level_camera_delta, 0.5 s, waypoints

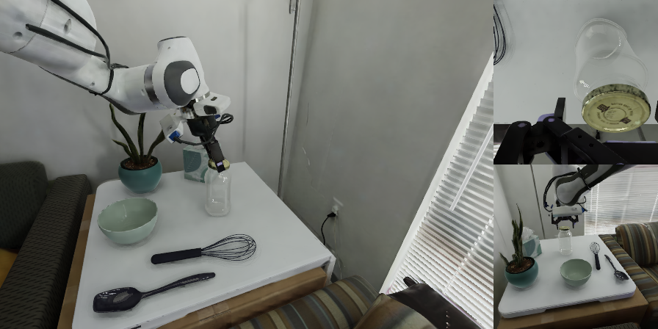R -71 335 650, 27 96 11, -39 0 92, 88. Camera 508, 3 45 89, 100 -6 0

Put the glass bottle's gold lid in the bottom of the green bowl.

R506505508501500498485
